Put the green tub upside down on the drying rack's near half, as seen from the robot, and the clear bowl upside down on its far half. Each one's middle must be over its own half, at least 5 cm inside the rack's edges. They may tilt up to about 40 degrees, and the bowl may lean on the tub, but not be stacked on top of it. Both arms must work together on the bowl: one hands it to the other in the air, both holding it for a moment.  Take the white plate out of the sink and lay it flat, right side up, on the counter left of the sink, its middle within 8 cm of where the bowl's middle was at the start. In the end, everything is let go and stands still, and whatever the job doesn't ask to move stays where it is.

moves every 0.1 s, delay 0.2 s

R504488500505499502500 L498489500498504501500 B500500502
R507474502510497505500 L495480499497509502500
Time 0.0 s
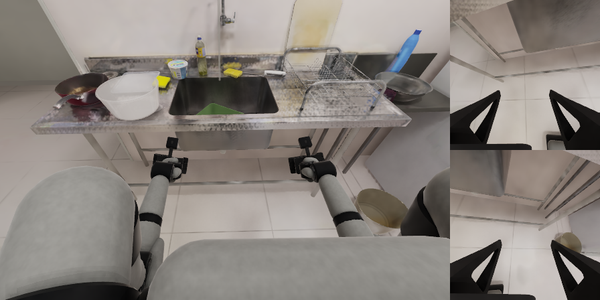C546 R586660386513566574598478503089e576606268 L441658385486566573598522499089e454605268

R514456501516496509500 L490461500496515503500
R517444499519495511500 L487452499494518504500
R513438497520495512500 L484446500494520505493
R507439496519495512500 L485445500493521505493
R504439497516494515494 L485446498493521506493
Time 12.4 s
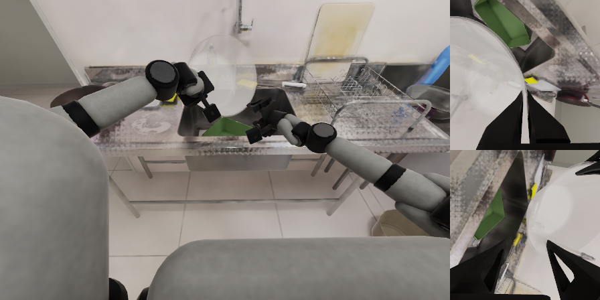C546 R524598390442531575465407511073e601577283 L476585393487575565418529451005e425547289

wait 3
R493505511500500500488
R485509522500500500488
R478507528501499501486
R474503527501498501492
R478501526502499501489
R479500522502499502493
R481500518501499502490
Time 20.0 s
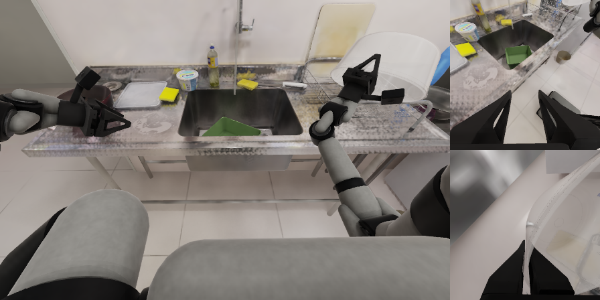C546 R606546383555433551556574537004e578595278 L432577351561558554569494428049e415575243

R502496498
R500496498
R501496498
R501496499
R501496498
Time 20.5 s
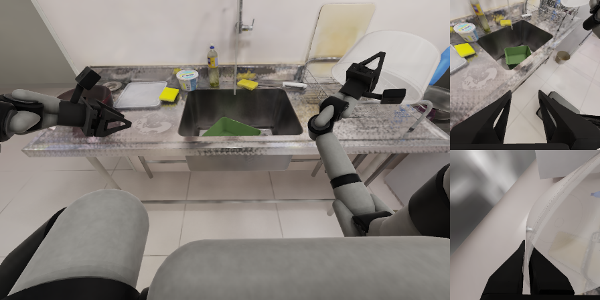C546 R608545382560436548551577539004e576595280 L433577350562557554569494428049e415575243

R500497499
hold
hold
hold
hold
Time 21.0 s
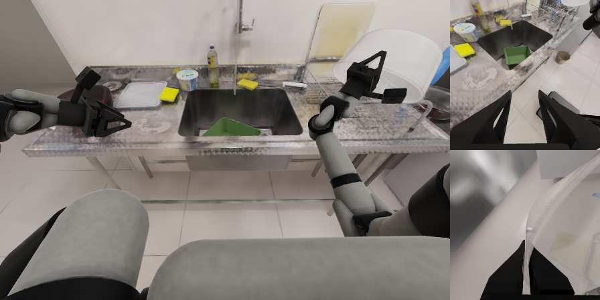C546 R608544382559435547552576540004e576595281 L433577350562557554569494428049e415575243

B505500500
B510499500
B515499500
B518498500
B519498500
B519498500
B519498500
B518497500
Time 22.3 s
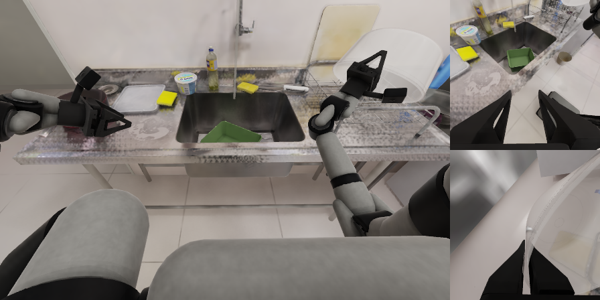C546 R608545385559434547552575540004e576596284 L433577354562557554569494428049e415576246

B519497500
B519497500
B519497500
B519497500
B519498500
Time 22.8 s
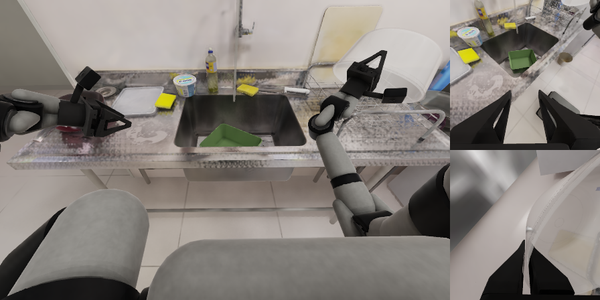C545 R608542384559434547552575540004e575593283 L432575353562557554568494427049e414573246

B518498500
B518498500
B518498500
B519497500
B519497500
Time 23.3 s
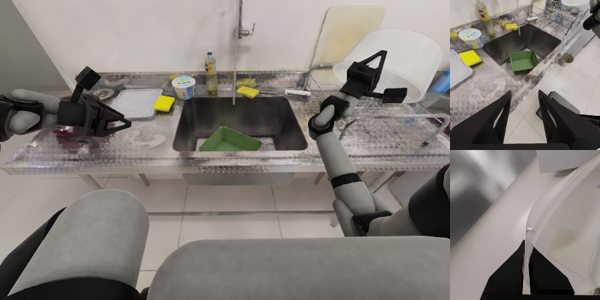C546 R609543384559434547552575540004e576594283 L433576354562557553568494427049e415574246

B519497500
B519497500
B519498500
B519498500
B519498500
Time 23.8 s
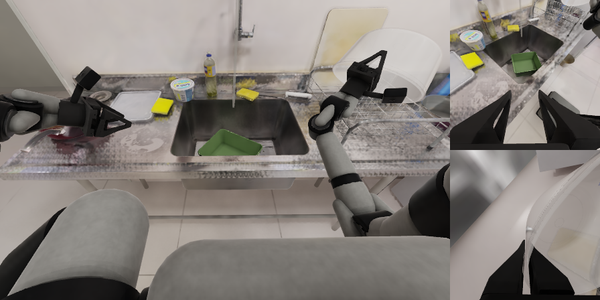C547 R605544386559434547552575540004e572595285 L429577355562557554569494427049e411575248

B518497500
B518497500
B518497500
B519498500
B519498500
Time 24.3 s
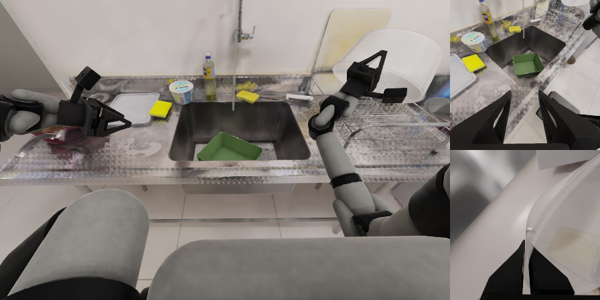C546 R606546382559434547552575540004e573597281 L430578352562557554569494427049e412577244

B519498500
B519497500
B519497500
B519497500
B519498500
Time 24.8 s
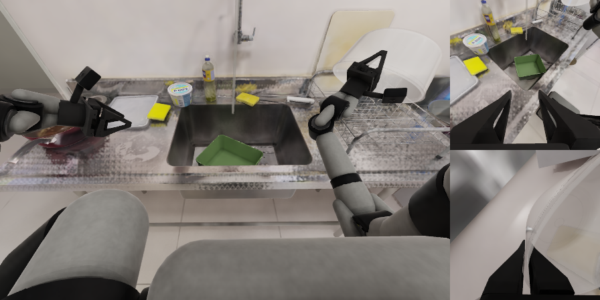C546 R607544382559434547552575540004e574595281 L431577351562557554569494427049e413575244

B518498500
B518498500
B518497500
B519497500
B519497500
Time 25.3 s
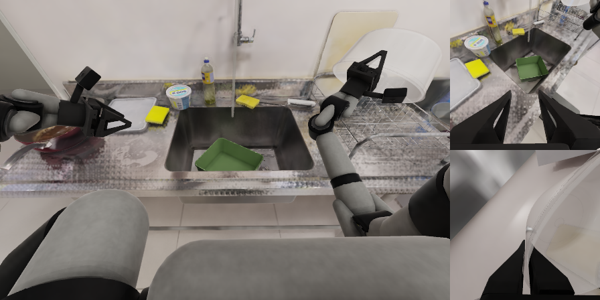C545 R610541384559434547552575540004e577592283 L434573354562557553568494427049e415572247

B519498500
B519498500
B519498500
B519497500
B519497500
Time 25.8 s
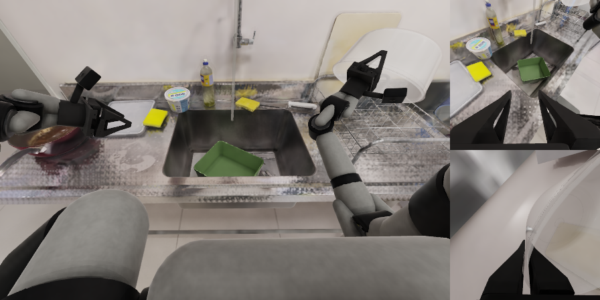C546 R607544386559434547552575540004e575595284 L432577354562557554569494428049e414576247

B518497500
B518498500
B518498500
B519498500
B519497500
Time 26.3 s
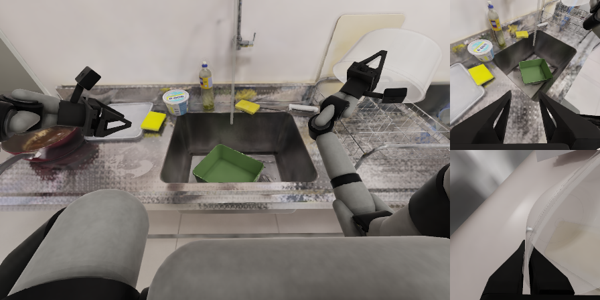C547 R607547382559434547552575540004e575598280 L432579350562557554569494428049e414578243

B519497500
B519497500
B519498500
B519498500
B519498500
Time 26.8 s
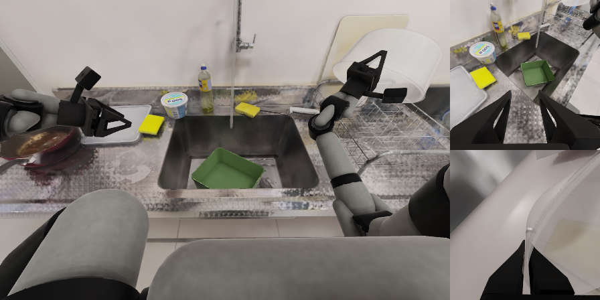C546 R606545385559434547552575541004e575596284 L431577353562557554569494428049e414576245

B518497500
B518497500
B518497500
B519498500
B519498500
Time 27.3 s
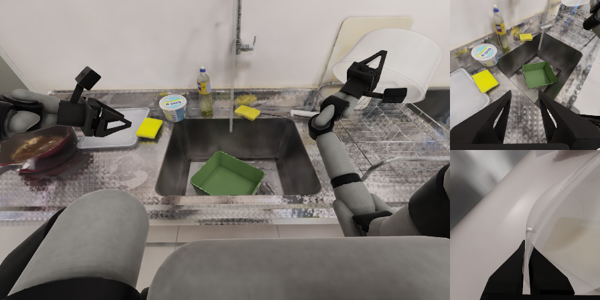C546 R609545385559434547552575540004e577595283 L433577354562557554569494428049e415576246

B519498500
B519497500
B519497500
B514498500
B509498500
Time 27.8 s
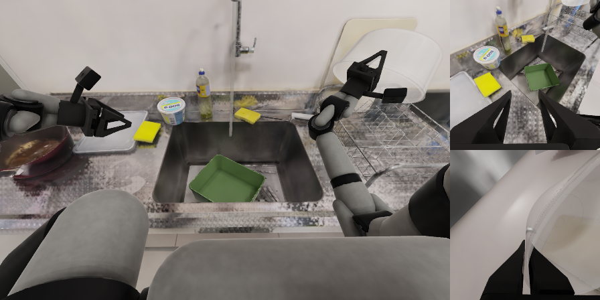C546 R609542385559434547552575540004e576592283 L434574354562557554569494427049e415573246

hold
hold
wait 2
R501518498
R502537497501501498496
R502548497
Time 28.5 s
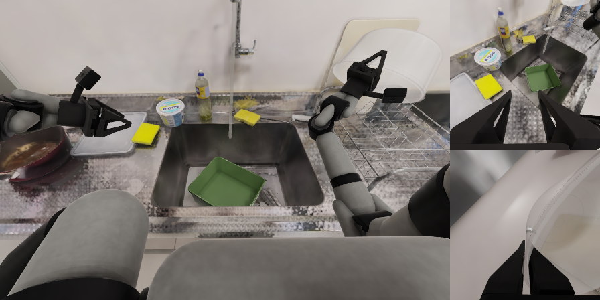C546 R606545381558433545553574541004e572597279 L431577351562557553568494427049e412576244

R501550498
R499539497499500502496
R501539499498500504495
R501542500495500507514
R502547501491500510500
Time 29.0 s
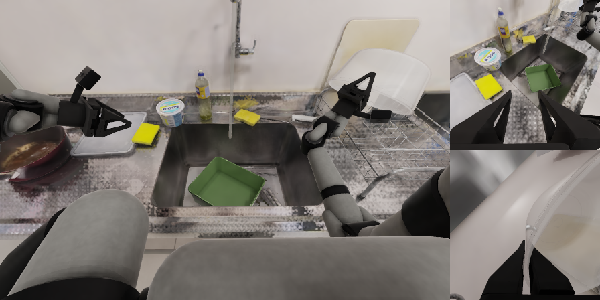C546 R605560379556428542557570544005e567601276 L431577351562557553568494427049e412576244

R500548499490500511511
R493534496493499509500e486509488
R489530495494499510518e485509488
R488529494494499509517
R488533493492499510536
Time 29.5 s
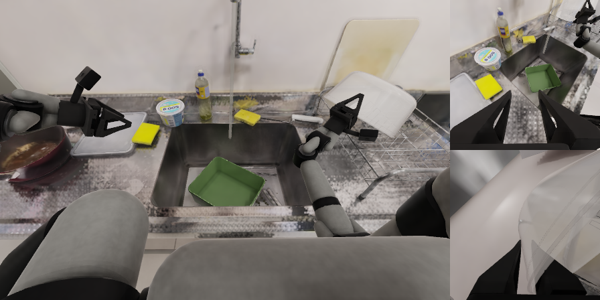C546 R605577378565442549546581535022e563604272 L431577351562557553568494427049e412576244

R487537492491500511528
R487537492491500512540
R487537492491500513530
R492524494494500508517
R496511497497499503500
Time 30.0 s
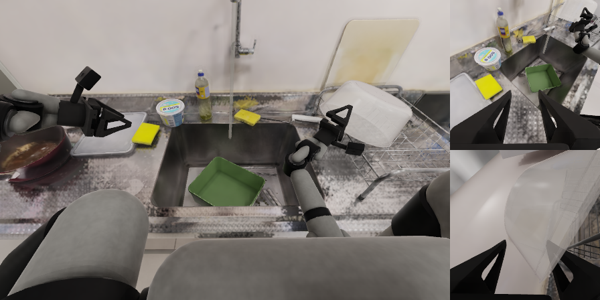C546 R600592375573460555531592524079e559607268 L431577351562557553568494427049e412576244

R498503499
R498502500e495501498
R498505500e495501498
R499506499
R499504499
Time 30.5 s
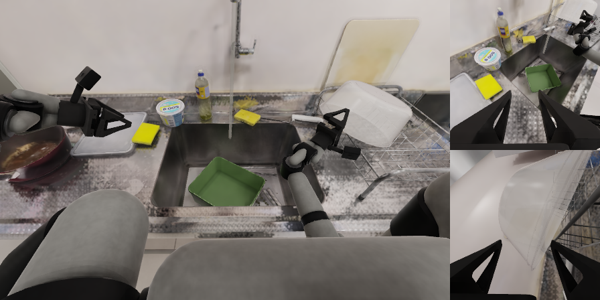C546 R599595374574465557528594521088e558608266 L431577351562557553568494427049e412576244

hold
hold
hold
hold
hold
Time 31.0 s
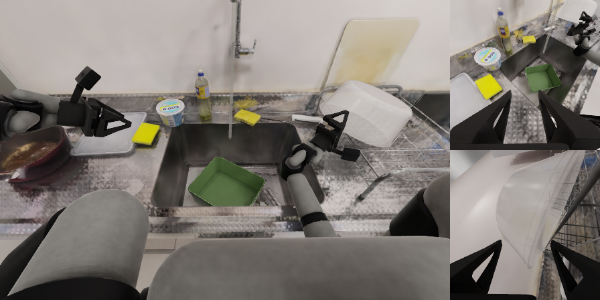C546 R599596374575466557527594520088e557608265 L431577351562557553568494427049e412576244

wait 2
R486500490
R471499479
R463502474
R466504473500501500500
R476501485496489497500
R483498497491476494500
R489497499488472488500
